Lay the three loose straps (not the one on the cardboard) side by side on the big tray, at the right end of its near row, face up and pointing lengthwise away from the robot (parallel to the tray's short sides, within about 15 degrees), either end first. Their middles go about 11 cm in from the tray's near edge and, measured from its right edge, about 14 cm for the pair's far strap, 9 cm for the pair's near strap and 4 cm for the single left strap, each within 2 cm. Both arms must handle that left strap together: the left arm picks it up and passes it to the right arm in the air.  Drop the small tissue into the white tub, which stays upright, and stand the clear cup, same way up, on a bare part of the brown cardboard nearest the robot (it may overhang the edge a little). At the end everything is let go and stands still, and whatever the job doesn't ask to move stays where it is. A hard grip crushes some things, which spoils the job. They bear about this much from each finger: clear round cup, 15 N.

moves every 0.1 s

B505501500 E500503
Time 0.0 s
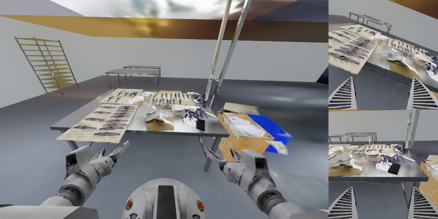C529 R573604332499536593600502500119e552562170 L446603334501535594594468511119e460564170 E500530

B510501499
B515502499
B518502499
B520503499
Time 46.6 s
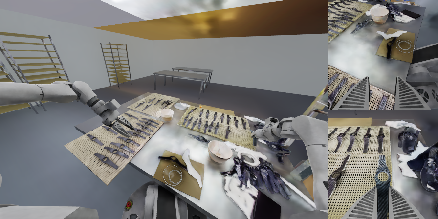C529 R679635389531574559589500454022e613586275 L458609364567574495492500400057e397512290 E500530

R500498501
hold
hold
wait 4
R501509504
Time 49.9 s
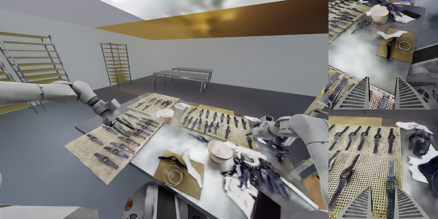C529 R674634393526575561592500462048e616583274 L458609364567574495492501400057e397512290 E500530

R450481513497474499500e532473486
R446493514496472499500e533468487
R457490513498474497500
R455490514499474498500
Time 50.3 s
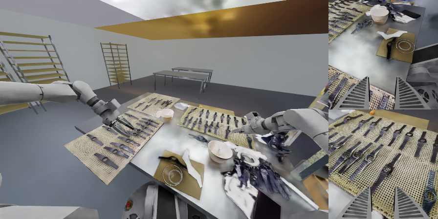C529 R646632399497578563600499506049e627572271 L458609364567574495492501400057e397512290 E500530

R454491513499473498500
R454491512499473498500
R454491512500473498500
R452493511500473499500
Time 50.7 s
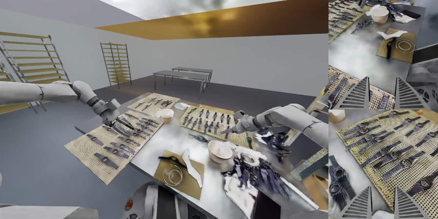C529 R623634400475581553589498546049e629566275 L458609364567574495492501400057e397512290 E500530

R451496509500473499500
R448498509500474500500
R445500508500473500500
R447501507500474500500
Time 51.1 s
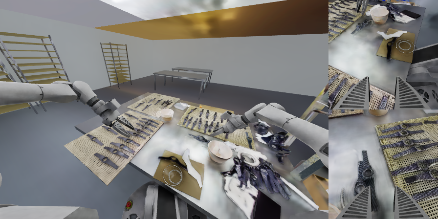C529 R605638400459583539568499573049e625566284 L458609364567574495492501400057e397512290 E500530

R449501507500475500500
R462499507500482501500
R474496508500489501500
R488496506501495500500
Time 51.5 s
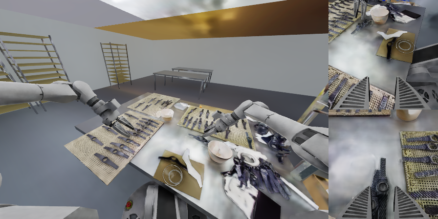C529 R589640400451583524545500589049e616566295 L458609364567574495492501400057e397512290 E500530

R496496505
R501497503
R502498502
R502498502
R502498503
R502498502
R501498502
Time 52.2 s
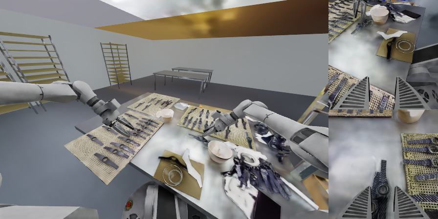C529 R588639400450583525544500590049e616566296 L458609364567574495492501400057e397512290 E500530

R501499501
hold
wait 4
R496509502
R492518504
